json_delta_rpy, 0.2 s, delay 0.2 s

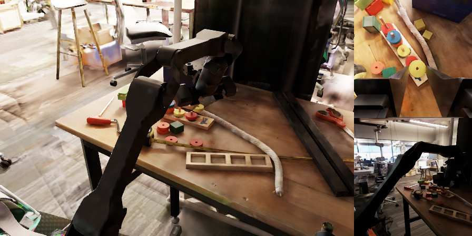R 508 9 62, 28 38 -88, 79 -61 -1, 33. Camera -299 -334 519, 77 40 -50, 46 -89 0

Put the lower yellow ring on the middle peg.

{"arm": {"position": {"x": 0.7, "y": 8.3, "z": 1.0}, "grip": 0.30}}
